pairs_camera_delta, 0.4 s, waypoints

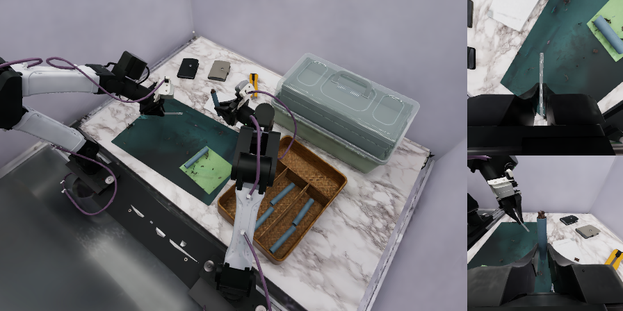R -48 -168 914, -81 -56 20, 58 -70 41, 17. L -255 -159 969, 64 26 72, 7 92 -39, 6. Camera 831, 0 -52 -85

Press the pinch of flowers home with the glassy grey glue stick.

R: position x=+0 y=+0 z=+0 rotation rx=-0.1 ry=+0.0 rz=+0.0 grip=-7 | L: position x=+17 y=-43 z=-71 rotation rx=+16.9 ry=-6.6 rz=+25.2 grip=-6
